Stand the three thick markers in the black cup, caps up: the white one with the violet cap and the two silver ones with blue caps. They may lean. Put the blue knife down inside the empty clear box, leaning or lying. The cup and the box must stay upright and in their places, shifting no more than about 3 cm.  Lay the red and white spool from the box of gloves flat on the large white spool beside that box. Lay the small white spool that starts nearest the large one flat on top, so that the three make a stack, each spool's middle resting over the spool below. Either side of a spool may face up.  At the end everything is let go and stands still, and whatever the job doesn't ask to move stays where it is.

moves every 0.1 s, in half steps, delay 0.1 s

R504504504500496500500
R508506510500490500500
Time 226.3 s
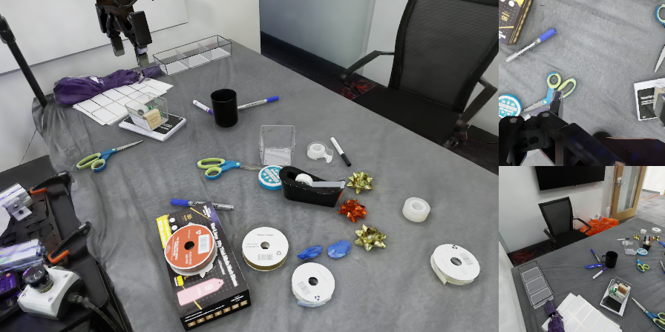C542 R431575419497600495426502567088e339473357

R518518524502476498500
R529526540504464496500
R545538561504446494495
R557550575504432494495
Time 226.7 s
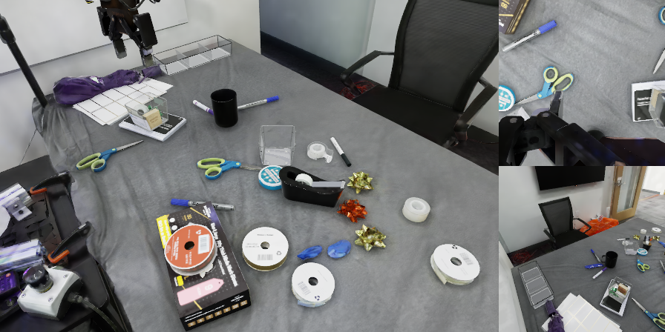C542 R432576421498600495421501561088e340473358

R573558591502418492492
R586566603502408490500
R596570612500404488492
R602572616498402488500
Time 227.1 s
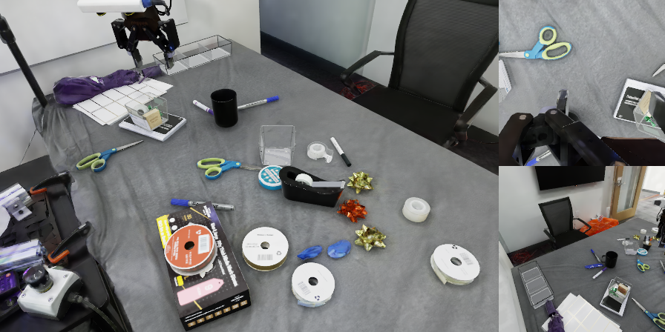C542 R440585434504600499403504523079e350474367

R604570620496402486493
R606570624494404486500
R608568628494404484493
R608568632492404484500
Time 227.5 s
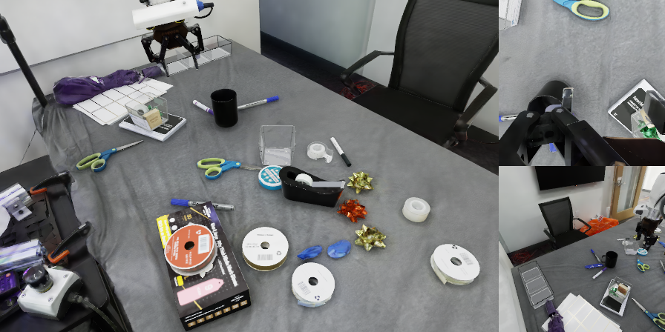C542 R452596450510599502404510475071e364479379

R608568632492406484494
R610568634492408484500
R612570634490408482493
R614570634490408482500
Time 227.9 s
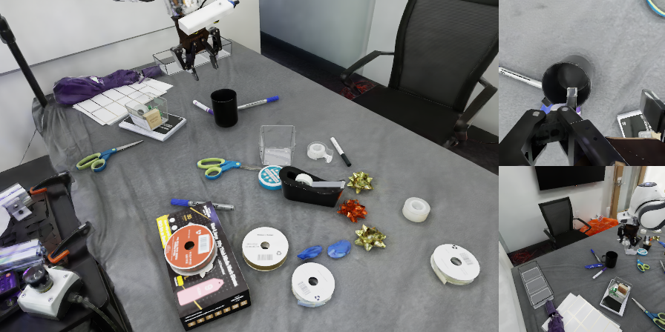C542 R463605465515599504423514438065e375487390

R614572632488408480493
R614572632488408480500
R614574630486406480493
R612576628486406478500
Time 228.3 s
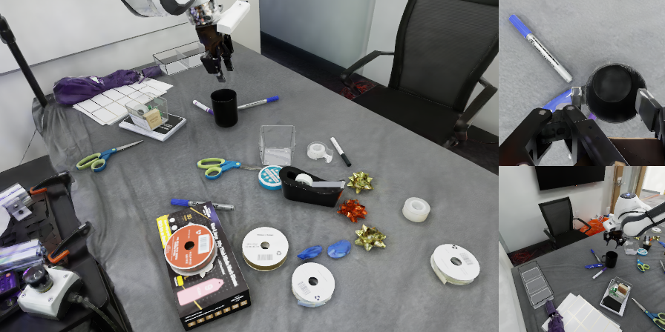C542 R476617484522597506466513407057e388503402

R600580612484406478493
R590584597484408478500
R575584575486424480495
R563582559490438482500
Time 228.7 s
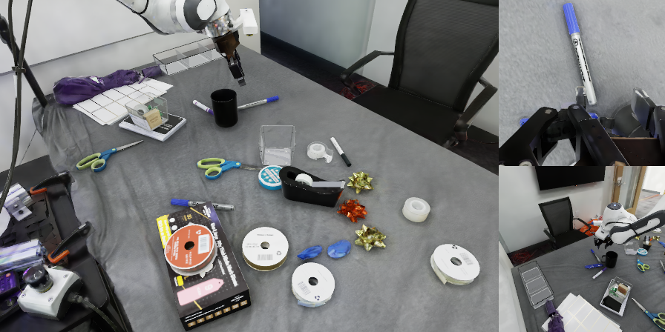C542 R487629498528596509513505401050e397521409

R551570543494460488500
R541558533498476492500
R536540527502488494500
R530526522504492496500
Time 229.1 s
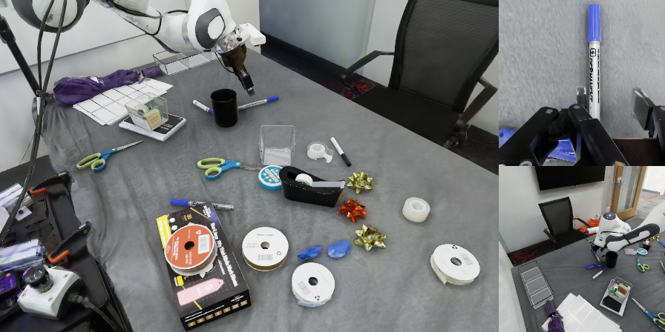C542 R491641502530595510533499406049e400534412

R524512518504494496500
R520502516504496496500
R518496514
R516492512
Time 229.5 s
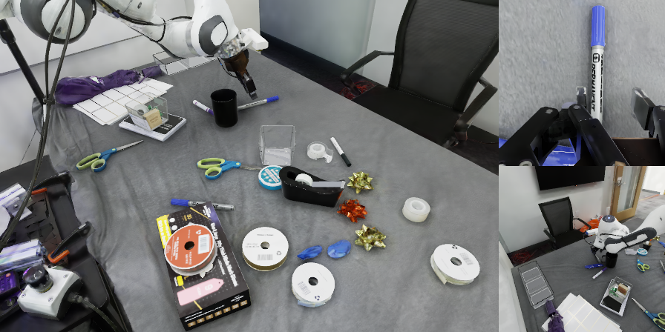C542 R493644503531595510534499406049e401539413

R514492512
R512494512
R510496510
R508500506
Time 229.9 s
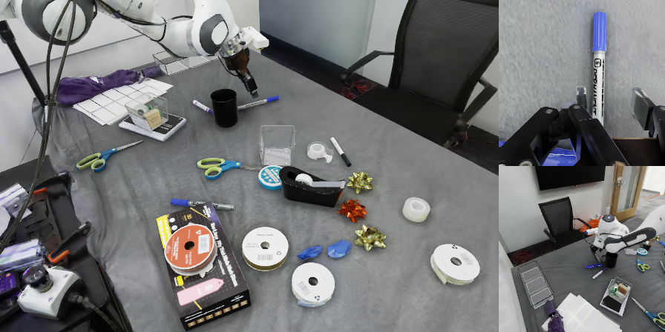C542 R494643504532594511535499406049e401539413

R504502502
hold
hold
hold
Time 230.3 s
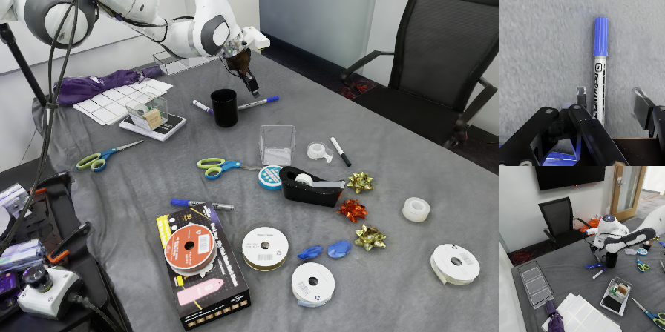C542 R495644505532594512536500407049e402541413

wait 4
R502502500
R506506502500500498500
R508508504
R512512506500500496500
R514516506502500494500
R514516508502500494500
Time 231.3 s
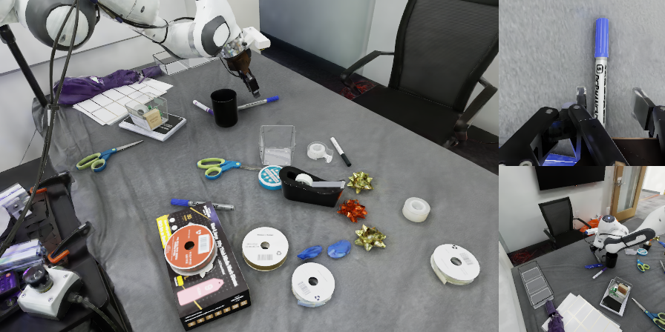C542 R495644505532594513536500407049e402542413

R516516508502500494500
R518516506500502494500
R518514506500502494500
R518514508500502492500
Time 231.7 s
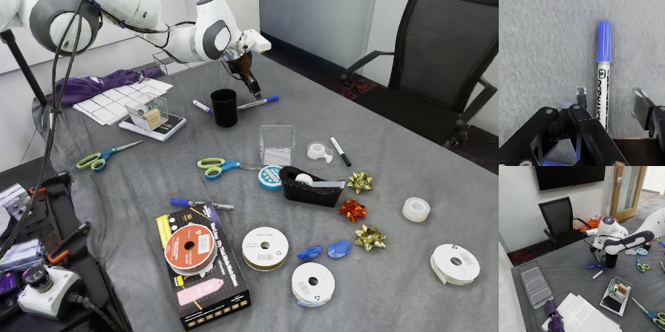C542 R497646506534593514536501407049e402544413

R516516510500502492500
R514514510500502492500
R514516510500502494500
R514516510500502494500
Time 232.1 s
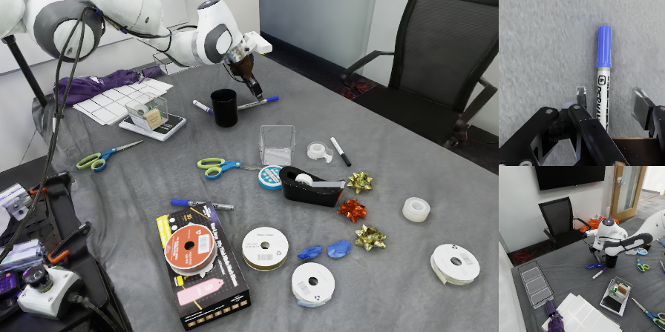C542 R498648506535592514537501407049e402548414

R514514508
R514516508
R512516508
R510516506
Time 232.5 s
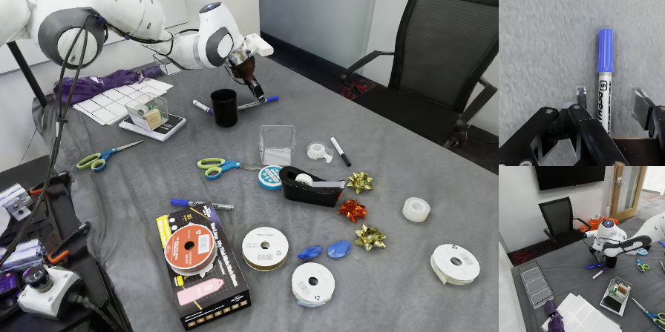C542 R500650507536592515536501407049e402551414

R508518506
R508518506
R506516504
R504516504
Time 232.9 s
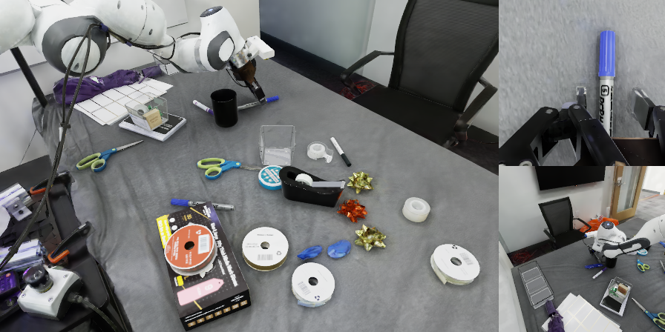C542 R501653507537592516536501407049e402555414

R502518504
R502514504
R500516502
R500516502
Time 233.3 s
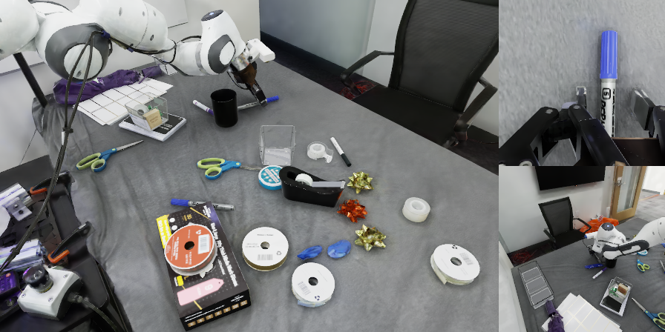C542 R501655508537591516536502407049e402558414

R500512502
R498514502
R496522500
R494522498
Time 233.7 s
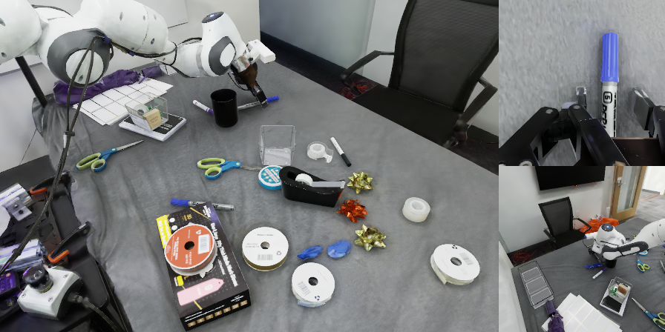C542 R502656508538591516536502407049e402560415

R492528498
R500500500500500500500
R500500500
hold
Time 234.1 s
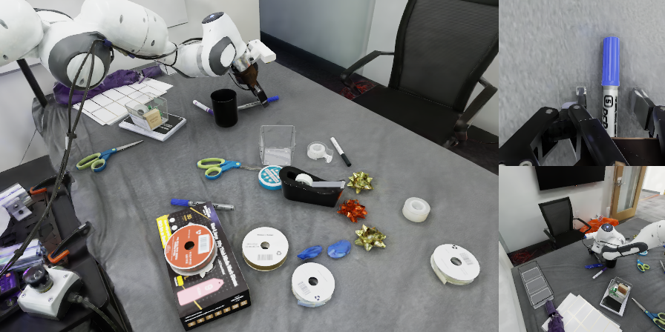C542 R503656509539591517536502407049e401562415

hold
R498500500500500500460
R498498500500500500460
R498500500500500500460
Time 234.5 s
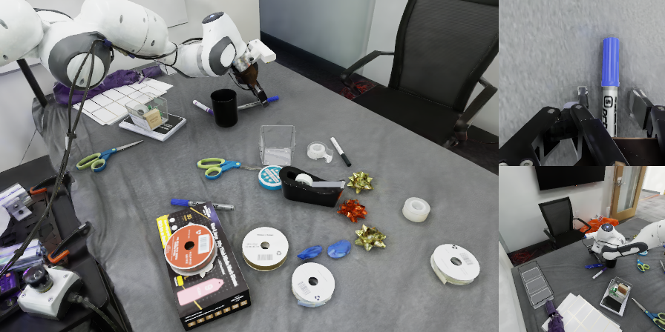C542 R503655509539591517536502407041e401562415

R496502500500500502464
R494502500500500502474
R492504500500500502483
R492496504498500502486
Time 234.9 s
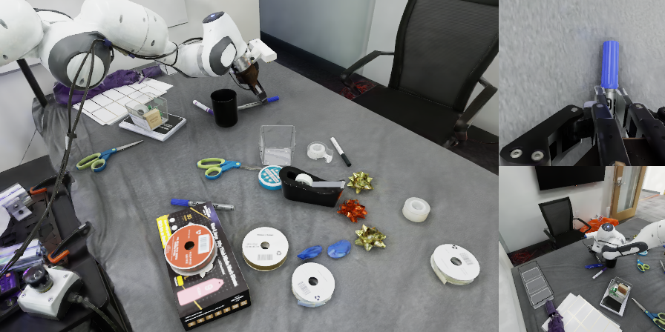C542 R504655509539590517536502407015e401562415

R492490508498500502486
R492468520498500502486
R492446530
R495410542498502498490
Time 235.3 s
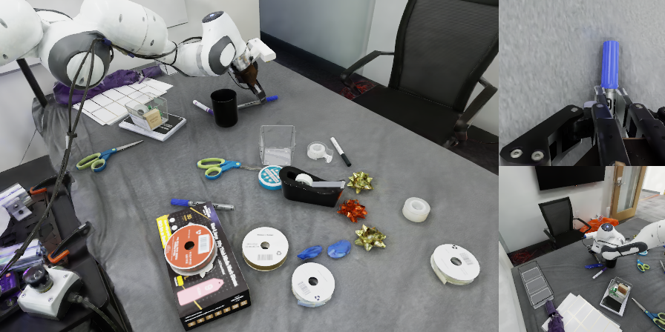C542 R502654510539591518537502407015e401562415

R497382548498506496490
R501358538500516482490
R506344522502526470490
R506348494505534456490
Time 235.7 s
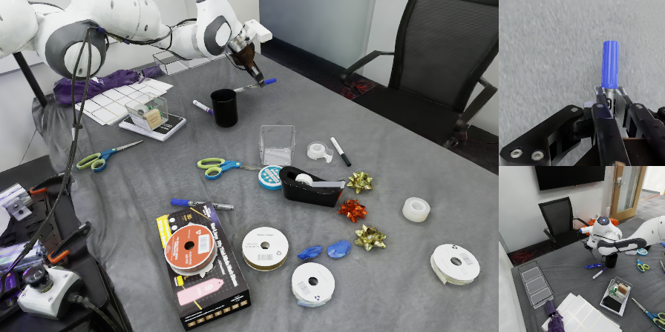C542 R502639518544588519535502406014e398557418

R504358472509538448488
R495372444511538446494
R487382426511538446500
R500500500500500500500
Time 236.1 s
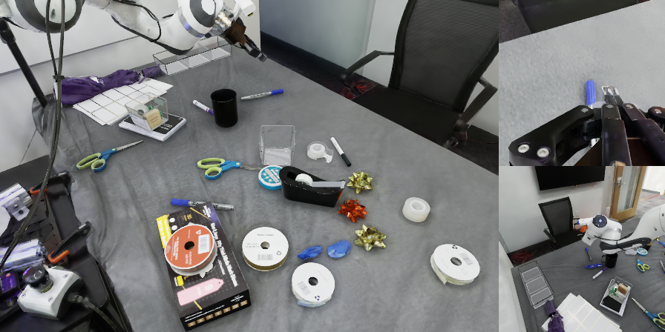C542 R505618519569571513520499402001e392541423

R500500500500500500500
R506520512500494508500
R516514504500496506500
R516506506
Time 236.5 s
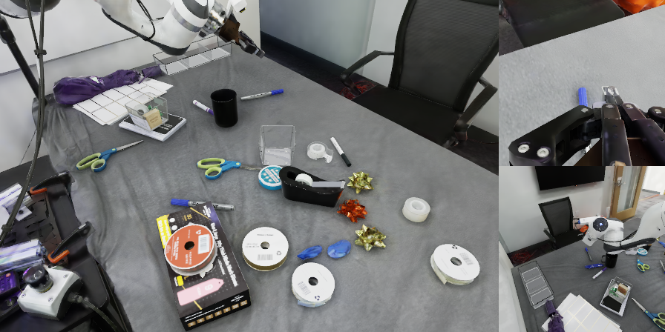C542 R504616517572568511517498401001e387535424

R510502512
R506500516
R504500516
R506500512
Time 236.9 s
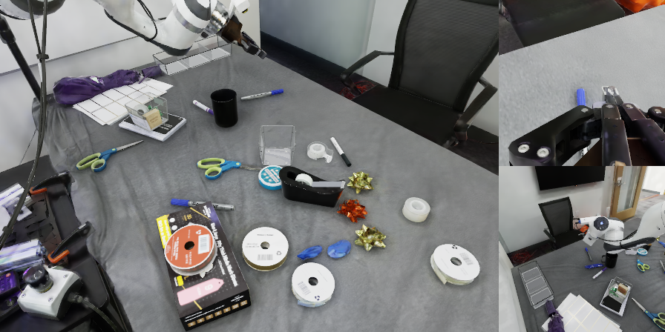C542 R505616517572569512518498402001e389535424

R506502504
R506502500
hold
hold
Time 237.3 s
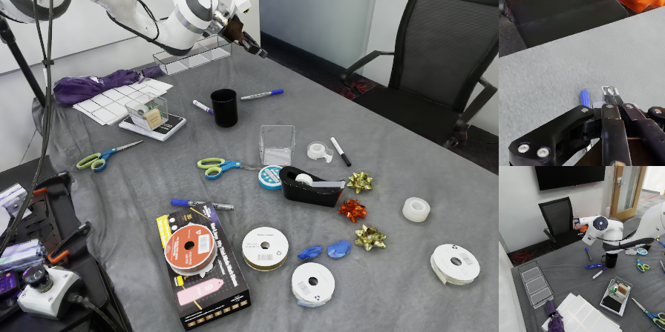C542 R505616519572569513518499402001e390537423

hold
R496498500
R498498498
hold
R494502498500500502500
R490506498498500504500
R478520496498498510514
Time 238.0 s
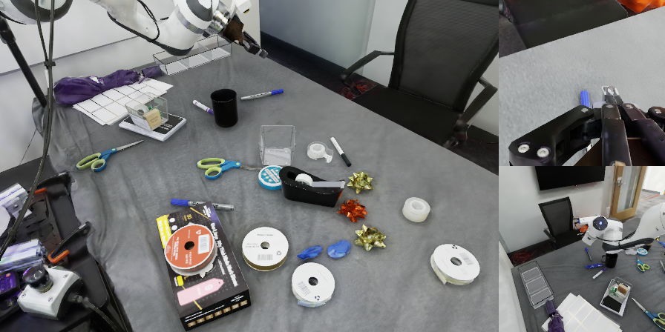C542 R505616519572569512518499402001e390538423

R468532495496496516512
R452550491496492526525
R438566489495490534515
R426576485493488538530
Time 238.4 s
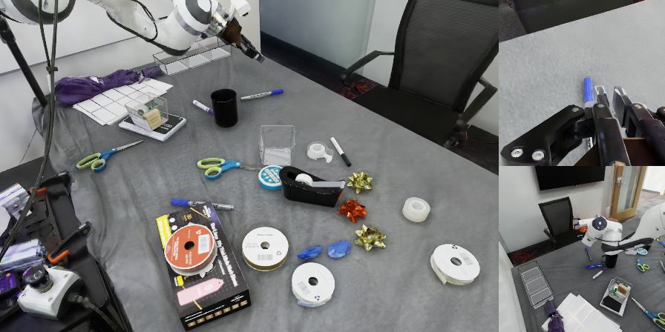C542 R501621519566574513521498402017e391538423

R420578483493488540522
R434574487495490534519
R450570489498492526510
R472560492498496516500
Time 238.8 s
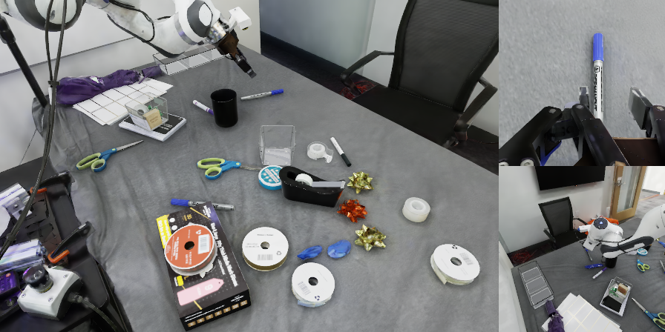C542 R494632519553584513525499403044e393538421

R488556494498498510500
R496546498
R500536504
R502522508
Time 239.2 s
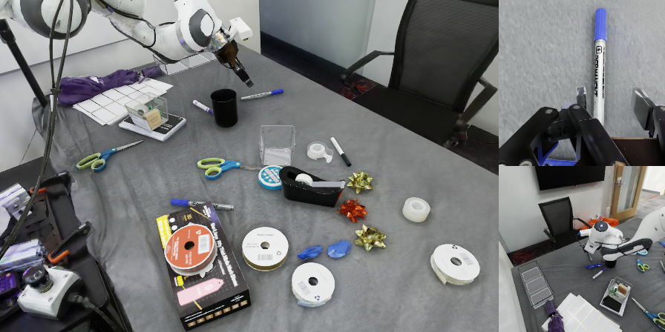C542 R491640517548587513527499404049e395542420

R502512508
R500506506
R500502506
R498502504
